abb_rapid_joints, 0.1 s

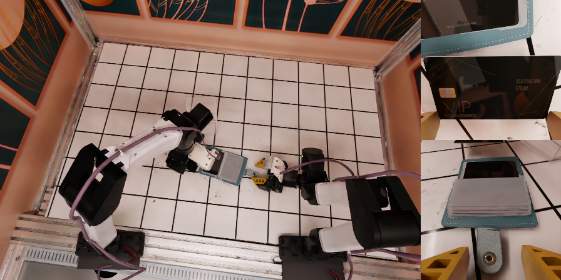R joints 6 95 14 27 -57 -48, 229 -144 22, 25 87 -43, 96 -29 -1, 40. L joints -38 110 76 -55 -1 77, 280 88 42, 3 0 -100, -90 43 -3, 84. Camera 17 12 868, 36 0 -93, 2 -100 1
T_ROB_R: MoveAbsJ [6.4,94.5,14.5,27.0,-57.3,-48.0], vmax, fine, tool0;
T_ROB_R: g_MoveTo 40.5;
T_ROB_L: MoveAbsJ [-38.2,110.3,76.4,-54.9,-0.7,76.8], vmax, fine, tool0;
T_ROB_L: g_MoveTo 84.3;

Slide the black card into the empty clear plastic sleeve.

T_ROB_R: MoveAbsJ [7.2,95.7,12.9,31.0,-56.3,-45.5], vmax, fine, tool0;
T_ROB_R: g_MoveTo 40.1;
T_ROB_L: MoveAbsJ [-41.5,117.4,88.2,-63.0,-3.3,67.2], vmax, fine, tool0;
T_ROB_L: g_MoveTo 82.0;
